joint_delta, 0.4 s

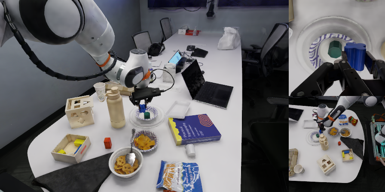R joints -11 42 5 -101 5 153 -52, 692 -66 146, 16 7 -98, -62 78 -5, 34. Camera 36 -407 677, 76 38 -53, 42 -91 -4

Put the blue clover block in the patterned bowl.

R474731550867509371413466
